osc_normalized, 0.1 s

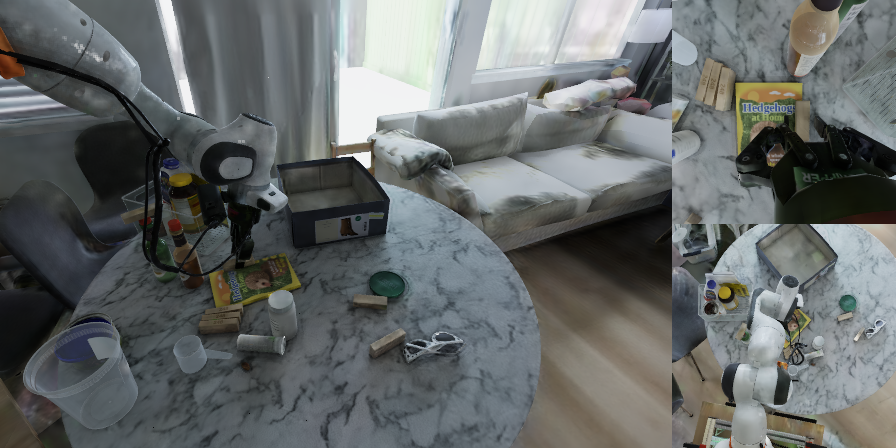R 596 32 35, -25 14 -96, 51 86 0, 50. Camera 231 -515 567, 67 47 -57, 57 -82 0

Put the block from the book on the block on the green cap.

[0.000, 0.000, 0.000, 0.000, 0.000, 0.000, -0.13]
